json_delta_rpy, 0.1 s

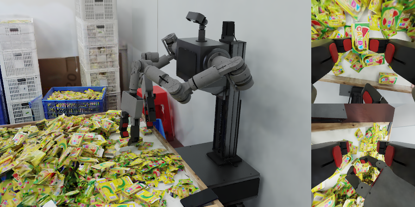R 343 69 140, 12 68 -72, 13 71 69, 106. L 490 66 43, 15 2 -99, 14 -99 1, 23. Camera 903 1675 883, -32 -88 -34, -94 34 0

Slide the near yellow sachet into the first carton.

{"left": {"position": {"x": 1.8, "y": 0.0, "z": 9.4}, "rotation": {"roll": 0.7, "pitch": 0.3, "yaw": -10.3}, "grip": 0.13}}
